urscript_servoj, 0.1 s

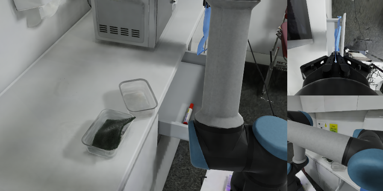R joints -252 -70 78 -98 -90 13, 323 -565 266, 0 0 -100, -100 -8 0, 3. Camera 79 621 786, 30 -71 -64, -92 -39 0
servoj([-4.4014, -1.2134, 1.3557, -1.7126, -1.5716, 0.2338])
rq_move(245)

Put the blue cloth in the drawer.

servoj([-4.4095, -1.1567, 1.4711, -1.8832, -1.5718, 0.2320])
rq_move(255)
